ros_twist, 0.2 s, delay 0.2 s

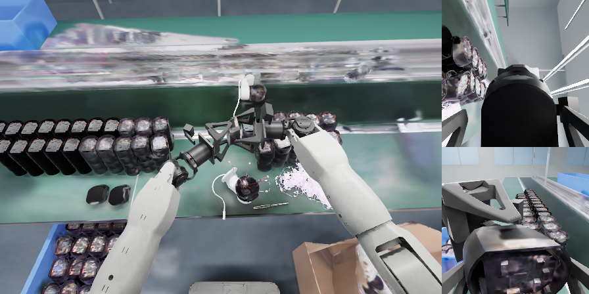R 579 21 279, 0 100 -1, 100 0 1, 86. L 568 43 277, 66 -75 0, -1 0 100, 89. Base. Head 0 58. Camera 160 60 834, 54 1 -84, 0 -100 -1

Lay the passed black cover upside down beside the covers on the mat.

right_twist: {linear: {x: 0.000, y: 0.000, z: -0.002}, angular: {x: 0.00, y: 0.00, z: 0.00}}
right_gripper: {position: 0.068}
left_twist: {linear: {x: 0.008, y: -0.005, z: 0.005}, angular: {x: -0.04, y: -0.02, z: 0.04}}
left_gripper: {position: 0.048}
cmd_vel: {linear: {x: 0.000, y: 0.000}, angular: {z: 0.00}}
head: {pan: 0.00, tilt: 0.00}
